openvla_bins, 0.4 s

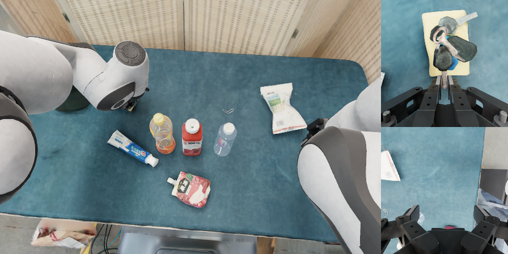R 267 83 550, -1 42 91, -6 91 -42, 85. L -202 -95 870, -20 23 95, 45 -84 30, 9. Camera 813, 0 -42 -91

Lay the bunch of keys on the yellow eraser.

128 128 128 128 128 128 255 128 128 128 128 128 128 0
